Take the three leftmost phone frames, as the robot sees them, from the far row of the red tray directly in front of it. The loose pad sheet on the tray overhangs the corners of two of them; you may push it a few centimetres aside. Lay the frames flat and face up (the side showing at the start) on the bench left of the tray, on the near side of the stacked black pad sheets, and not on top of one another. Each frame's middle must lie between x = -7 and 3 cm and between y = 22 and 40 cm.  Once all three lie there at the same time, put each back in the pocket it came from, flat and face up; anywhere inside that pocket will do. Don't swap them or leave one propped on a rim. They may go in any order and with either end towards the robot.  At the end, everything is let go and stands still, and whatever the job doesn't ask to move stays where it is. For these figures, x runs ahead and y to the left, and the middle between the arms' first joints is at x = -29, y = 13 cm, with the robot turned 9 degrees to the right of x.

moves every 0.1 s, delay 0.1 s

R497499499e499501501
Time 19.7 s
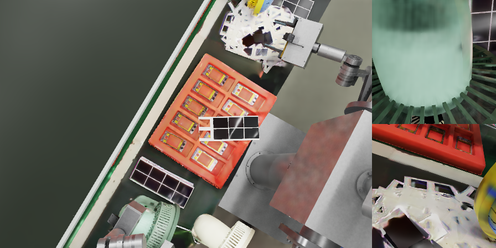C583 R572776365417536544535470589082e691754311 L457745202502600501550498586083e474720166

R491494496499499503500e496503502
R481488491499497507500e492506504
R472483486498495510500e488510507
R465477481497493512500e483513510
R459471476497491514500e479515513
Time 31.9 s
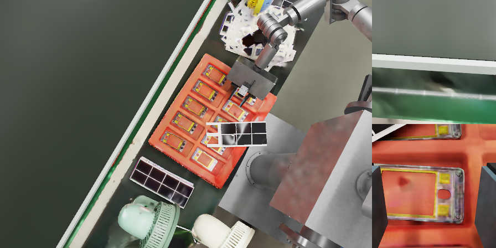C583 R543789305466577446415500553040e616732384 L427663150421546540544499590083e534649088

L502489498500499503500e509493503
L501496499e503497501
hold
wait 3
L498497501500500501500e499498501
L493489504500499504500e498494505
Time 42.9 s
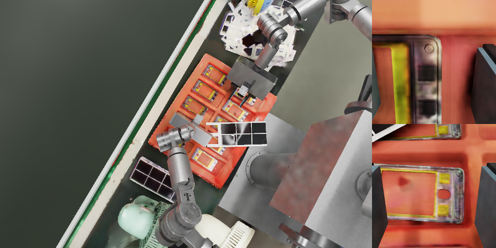C583 R543789305466577446415500553040e616732384 L505806281510598516584500446033e498704214

L500500500500500500487
L500500500500500500493
L500500500500500500493
L500500500500500500493
L500497499
L501493498
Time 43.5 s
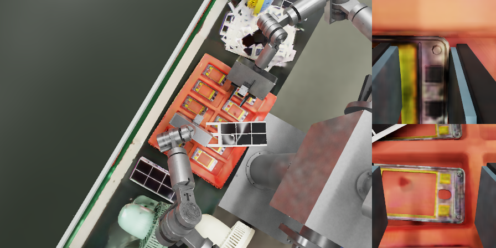C583 R543789305466577446415500553040e616732384 L505806281510598516584500446020e498703214

L500482498
L499473500
L501470492
L504470483
L502482489
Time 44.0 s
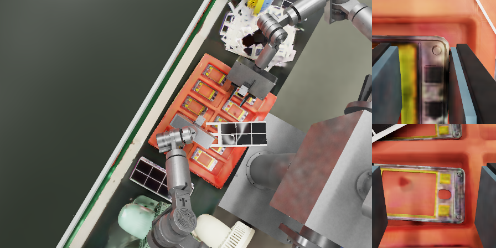C583 R543789305466577446415500553040e616732384 L506795278511598515584499446020e494694212

L499495498
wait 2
L501500500e500499500
L502501497500503501490e500499500
L502502494499507501490e499499499
L502502492499510501490e499499499
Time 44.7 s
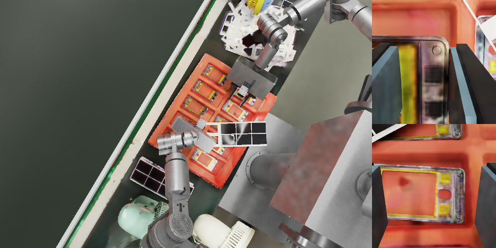C583 R543789305466577446415500553040e616732384 L507792275510598515582500443020e492689210

L503502490499513502490e498498498
L504503487498516503490e498499498
L505503484498519503490e498498498
L505503483498521502490e497497497
L505503481498523502490e497498497
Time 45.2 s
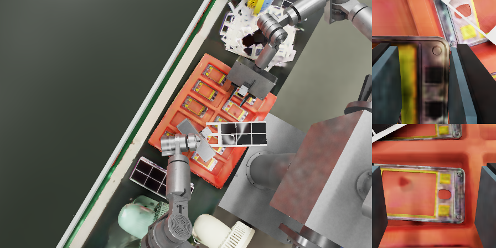C583 R543789305466577446415500553040e616732384 L509794268509599509561501421020e492688209

L505503479498526502490e497497496
L505503479498527502490e497497496
L505503478498528502490e497497496
L505502476498531501490e496497496
L504501476498532501490e496497495
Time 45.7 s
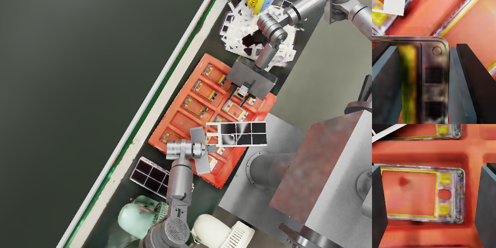C583 R543789305466577446415500553040e616732384 L512796256508600500511499401020e490687207

L504501476498532501490e497497496
L504500476498533500490e497497496
L503500477497533500490e497498496
L503500477497533500490e497498496
L503499477498534499490e497497495
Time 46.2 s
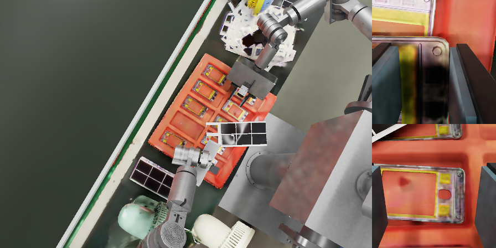C583 R543789305466577446415500553040e616732384 L514796243503600491448494415020e488685205

L502498478498534499490e496496495
L501498479498532499490e497497496
L501498480498531498490e497497496
L501497481497531498490e497498496
L500497483497530498490e498498496
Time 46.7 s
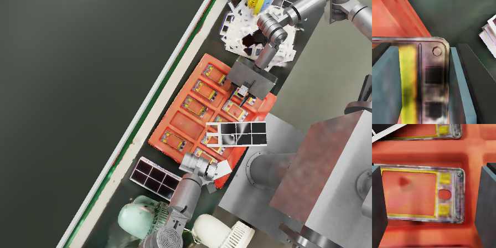C583 R543789305466577446415500553040e616732384 L515795231498599486407493464020e487684202

L500498485498528498490e498498496
L500498486498526498490e498498496
L500497487498525498490e498498497
L500497488498523499490e498498497
L500498490498520499490e498498497
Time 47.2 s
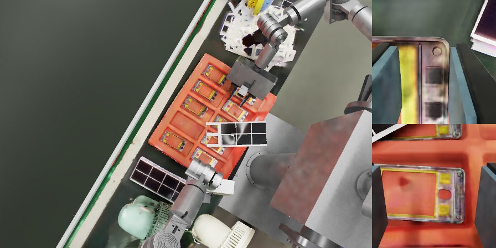C583 R543789305466577446415500553040e616732384 L515794223493598484401496517020e485683200

L500498492499517498490e498498497
L500498493499514498490e498497497
L499498494499511499490e499498498
L499499496499508500490e499499499
L500500498500504500490e500500500
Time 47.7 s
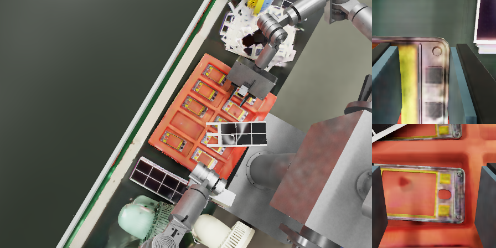C583 R543789305466577446415500553040e616732384 L515793219491598483410499544020e485682199

Le500500500
hold
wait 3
L498522502e501517504
L495563502e504549511
L498570497e507554510
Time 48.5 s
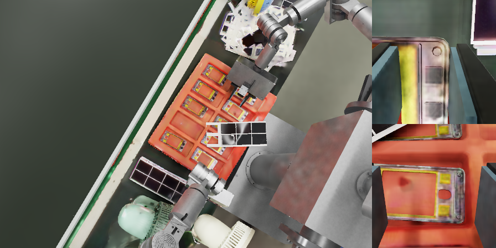C583 R543789305466577446415500553040e616732384 L513801220490598485411498546020e485686200

L502534494e504527504
L501506498
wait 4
L500502500
L500503500
L500502500
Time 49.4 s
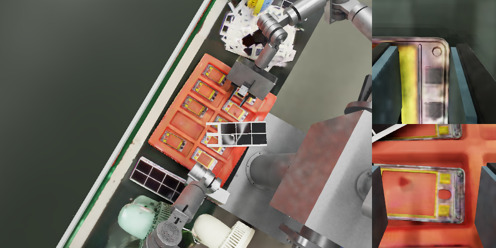C583 R543789305466577446415500553040e616732384 L513814219490598484411499546020e486698202

hold
L500501500
L500502500
L500503500
L501503500
L500502500
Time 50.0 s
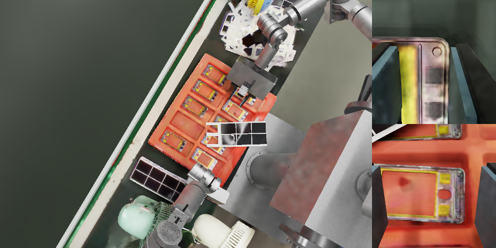C583 R543789305466577446415500553040e616732384 L513816219490598484411499546020e486699202

L500502500
L500503500
L500503500
L500500500
L500500500
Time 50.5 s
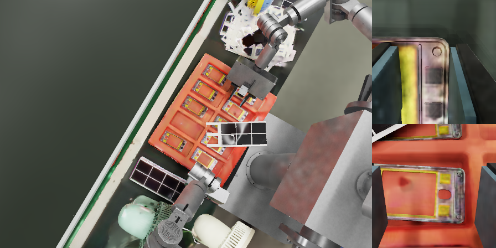C583 R543789305466577446415500553040e616732384 L513816219490598484411499546020e487700203

L500500500
L500499500
L500498500
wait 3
L501500502
L502500503
L501500502500500500515
L500500501500500500515
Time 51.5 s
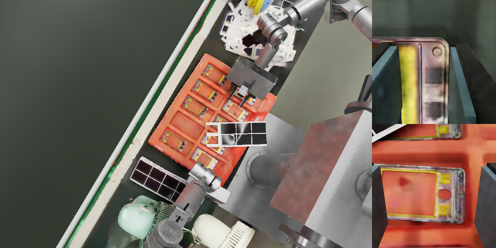C583 R543789305466577446415500553040e616732384 L513816220490598484411499546024e487700203

L500500500500500500506
hold
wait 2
L500495500
L500490500
L500478501500500500506
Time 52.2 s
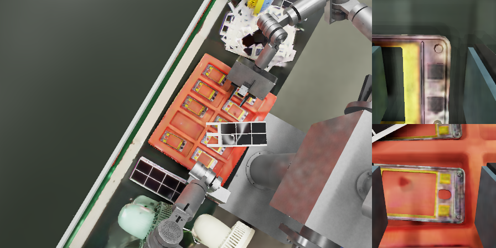C583 R543789305466577446415500553040e616732384 L514815220490598484411499546034e487698203

L501467502500500500506
L500464503
L500465503
L499468508
L499470513
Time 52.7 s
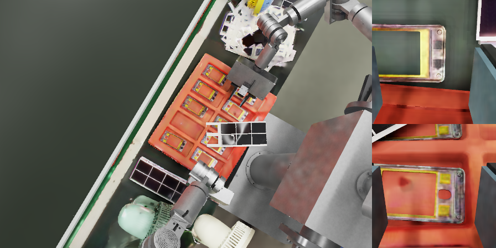C583 R543789305466577446415500553040e616732384 L514797221491598484411499546039e485686201

L499483508
L499496502
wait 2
L501501500500499500500e500500501
L504502500499495499500e501501501
L508502500499490498500e501501502
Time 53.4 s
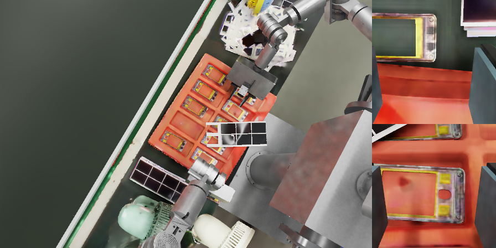C583 R543789305466577446415500553040e616732384 L514791224491598484410499544039e486682201

L513503500499484497500e502501503
L516504502498479496500e502502504
L518504505498476496500e503503504
L520504508497472495500e503503505
L521504512497468495500e504504506
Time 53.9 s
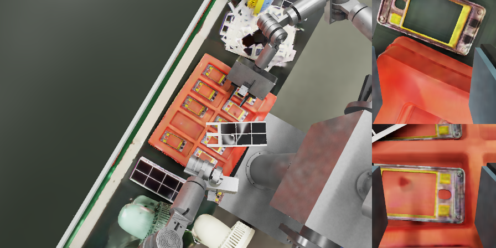C583 R543789305466577446415500553040e616732384 L523793225506598480401507507039e487683202

L520505517496465496500e504504506
L519504522496463496500e505505507
L518504527496461496500e505504507
L515504532495459496500e505505507
L510504538495458496500e505505507
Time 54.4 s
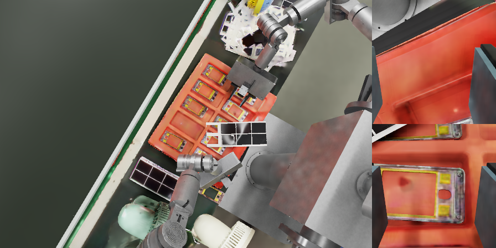C583 R543789305466577446415500553040e616732384 L534795238528595486422514439039e489685206

L505503542496457496500e505505507
L499503544496457496500e505504506
L495502546496458495500e506505507
L490501547497460495500e506505507
L485501546497461495500e506505506
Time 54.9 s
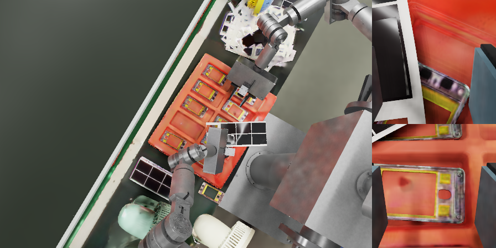C583 R543789305466577446415500553040e616732384 L534796263540591509495512401039e492688210

L481500544497462495500e505505506
L479499541498465495500e505505505
L478498537499468495500e505504505
L478498533499471495500e505504505
L478498528500475495500e504504504
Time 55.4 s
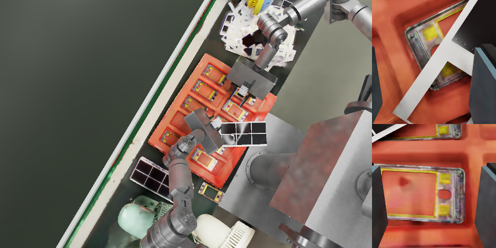C583 R543789305466577446415500553040e616732384 L522795286535588533561506421039e495690213

L481497523500479495500e503503503
L484497518500483496500e503502503
L488498513501488498500e502501502
L494500506500494499500e501501501
L498500502e501501500
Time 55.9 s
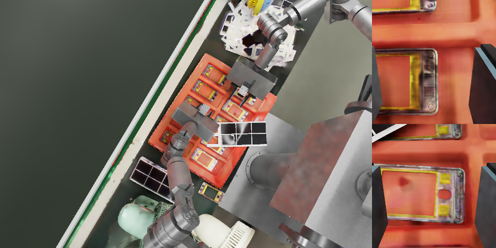C583 R543789305466577446415500553040e616732384 L513793296529585545583501445039e496692214

hold
hold
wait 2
L500504500e500503500
L500510500e501510500
L500511500e501511500
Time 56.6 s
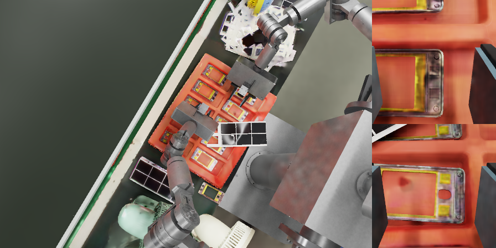C583 R543789305466577446415500553040e616732384 L513794297528585545584501446039e496693214

L500506500e501505500
hold
hold
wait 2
L501506500e501505501
L503516502e504515502
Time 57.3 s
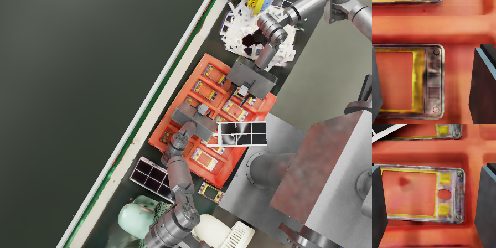C583 R543789305466577446415500553040e616732384 L513797297528585545584501446039e497696215

L504518502e505517502
L503509500e502508501
L501502500
hold
hold
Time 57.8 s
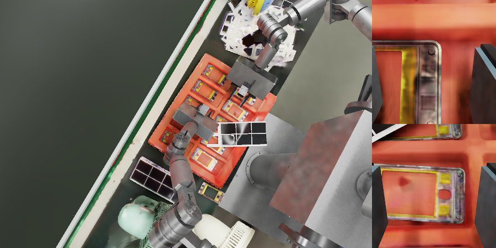C583 R543789305466577446415500553040e616732384 L514802297528585545584501446039e498700215

hold
L500501500
L500501500
L500502500
L500503500
L500503500
L500502500
L500502500
L500503499
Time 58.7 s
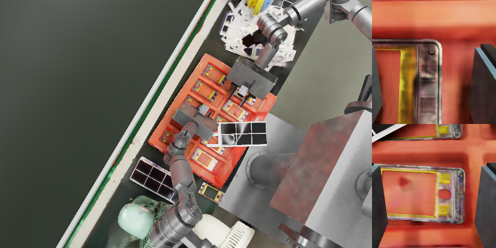C583 R543789305466577446415500553040e616732384 L514803297528585545584501446039e498702215

L500503499e497506496
L500503500e497507496
L500502501
L500502500
L500500500
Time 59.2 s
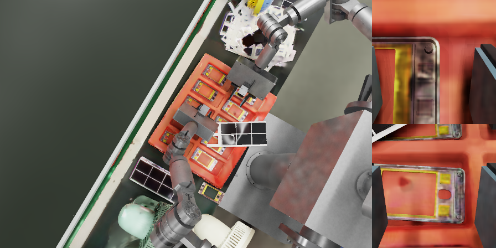C583 R543789305466577446415500553040e616732384 L514805297528585545584501445039e498704215

L500500500
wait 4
L500500500500500500473
L500500500500500500473
L500500500500500500487
L500500500500500500493
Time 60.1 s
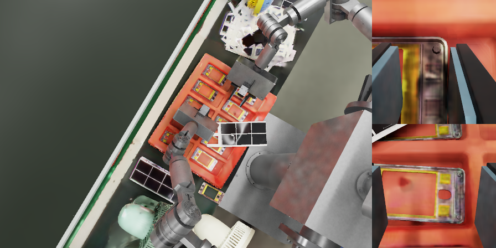C583 R543789305466577446415500553040e616732384 L514805297529585545584500445020e498704214

L500500500500500500493
L500500500500500500493
L500496499
L501493498
L500483498
L500473499
L499470492
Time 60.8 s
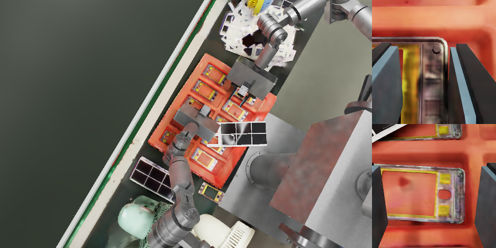C583 R543789305466577446415500553040e616732384 L515800296529585544584500445020e496699214

L500470483
L499482490
L499495499
hold
hold
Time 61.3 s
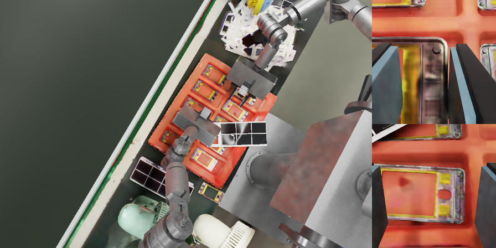C583 R543789305466577446415500553040e616732384 L515790292528585545584501446020e493688210

L502500498e500499500
L509501495500506501490e501499500
L518502490500515503490e502500502
L525502485500521504490e503499503
L531502479500527505490e504499504
L535503473501532505490e505499504
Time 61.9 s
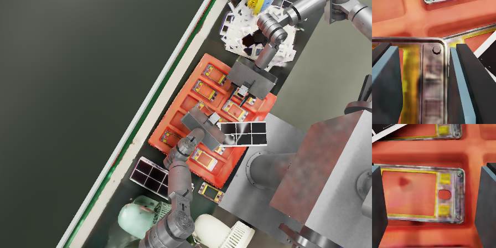C583 R543789305466577446415500553040e616732384 L524791286534587536567504426020e494688211

L535504467501536505490e506499505
L533504461501540505490e507498506
L530503456501544505490e507498506
L524503452501546505490e507499506
L517503450500547504490e508499506
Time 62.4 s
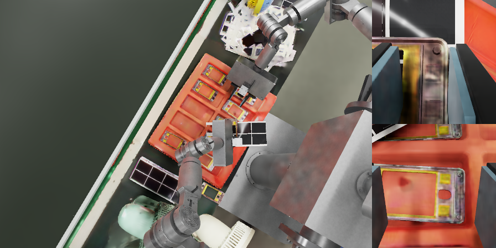C583 R543789305466577446415500553040e616732384 L542794265542591505494509401020e497687214

L508502449500548504490e508498506
L500501451499548503490e508498506
L493499454498547502490e509498506
L486497459497546502490e508498505
L480496464496544502490e508498505
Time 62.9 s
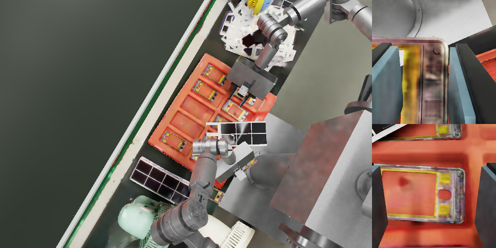C583 R543789305466577446415500553040e616732384 L543794237523592470416504447020e501686218

L477495471496541501490e507498505
L475493477495538501490e507498504
L475493483494534502490e507499504
L476493488494529502490e506500504
L479493493495524502490e505499503
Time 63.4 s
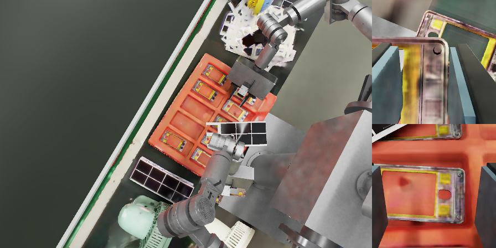C583 R543789305466577446415500553040e616732384 L530791223491588454402499518020e505685220

L483493496496519502490e504499502
L487495498497514501490e502499501
L493497499498508500490e501499501
L498499500e500500500
hold
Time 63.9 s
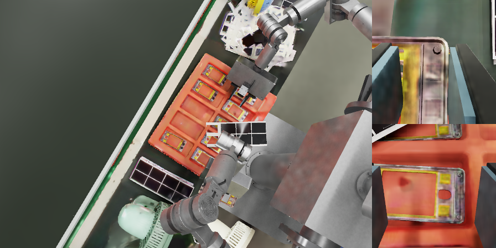C583 R543789305466577446415500553040e616732384 L523788221476585453410499544020e506686221

hold
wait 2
L494515493501499501490e496509498
L481549476e488530494
L478570457e484545490
L488554459498500499490e489538491
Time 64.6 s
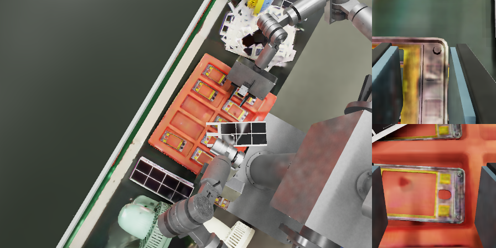C583 R543789305466577446415500553040e616732384 L517802214475585454410497545020e504692220

L497522479e496517496
L499504496
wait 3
L499500499
hold
L499501499
L498502498e490511490
L498502498e488513488
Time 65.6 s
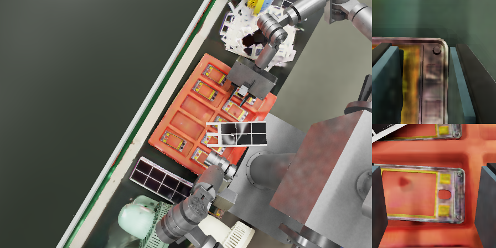C583 R543789305466577446415500553040e616732384 L514812206475585453411499545020e501701217

L501502498
L500501498
hold
L499502499e494509492
L500502500e493512491
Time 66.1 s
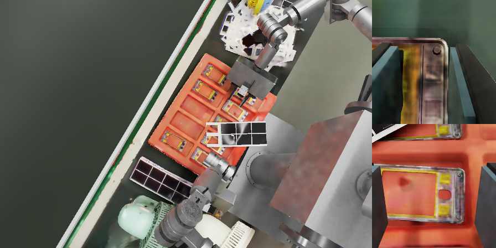C583 R543789305466577446415500553040e616732384 L514813205475585453411499545020e498705214

L502503500
L500503499
L500502499
L500502500
L500503500e495510492
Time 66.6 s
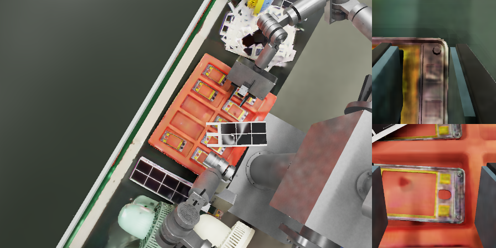C583 R543789305466577446415500553040e616732384 L514814205476585453410499544020e497708212

L500503499e494512491
L501503499
L500502500
L500500500
hold
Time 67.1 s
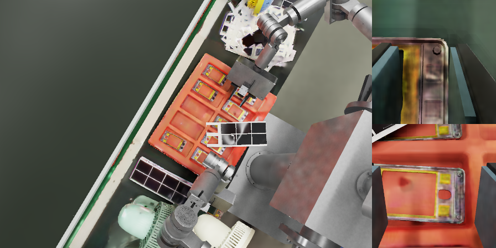C583 R543789305466577446415500553040e616732384 L514815205476585452411500545020e496711210

hold
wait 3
L500500500500500500515
L500500500500500500515
L499500500500500500506
hold
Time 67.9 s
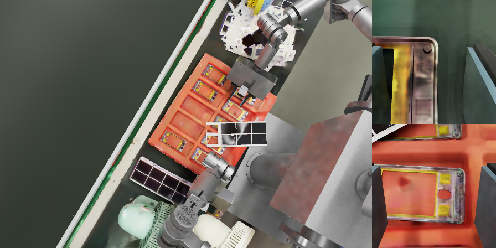C583 R543789305466577446415500553040e616732384 L513815205475585453411498545033e496711210

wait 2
L501495501
L502490503
L506479512500500500507e500493501
L511469520500500500507e503489505
L513467523
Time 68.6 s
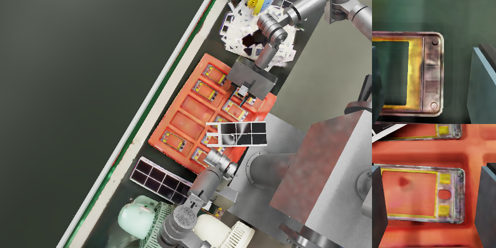C583 R543789305466577446415500553040e616732384 L516808208476584452410499545038e496708211

L511466523
L507468526500501500468
L504471529500501500468
L502484517501500500484e504497503
L500497504e498504498
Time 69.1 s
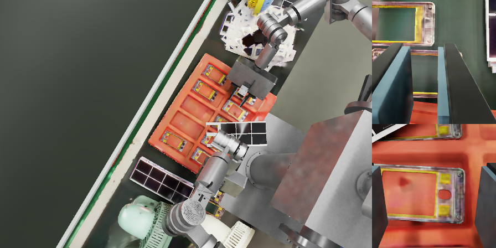C583 R543789305466577446415500553040e616732384 L520791222476585453411499545010e500700216

hold
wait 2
L500500500500501500500e500500500
L497502503501504499500e500499500
L494504508502507497500e499497499
L491505512502510496500e498496499
